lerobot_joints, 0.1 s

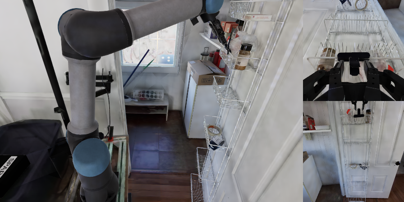R joints -150 -79 66 -106 -114 216, 555 353 536, 59 -14 -80, 23 97 0, 40. Camera 167 -381 672, 8 85 -53, 100 -8 2
{"j1.pos": -150.4, "j2.pos": -79.5, "j3.pos": 66.3, "j4.pos": -106.1, "j5.pos": -114.3, "j6.pos": 216.4, "grip.pos": 47}

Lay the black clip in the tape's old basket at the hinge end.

{"j1.pos": -152.5, "j2.pos": -76.8, "j3.pos": 61.9, "j4.pos": -101.7, "j5.pos": -111.0, "j6.pos": 215.8, "grip.pos": 47}
